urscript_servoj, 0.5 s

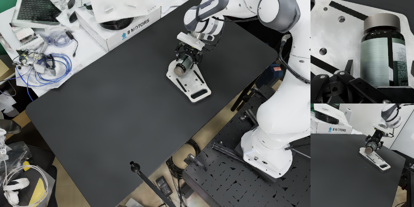R joints -40 38 19 -112 17 131 44, 532 -117 46, -9 49 -86, 99 16 -1, 84. Camera 118 527 1034, 32 -33 -89, -71 -70 0
servoj([-0.6897, 0.6597, 0.3267, -1.9559, 0.3051, 2.2828, 0.7722])
rq_move(1)

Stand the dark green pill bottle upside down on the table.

servoj([-0.6874, 0.6596, 0.3243, -1.9550, 0.3052, 2.2826, 0.7715])
rq_move(135)
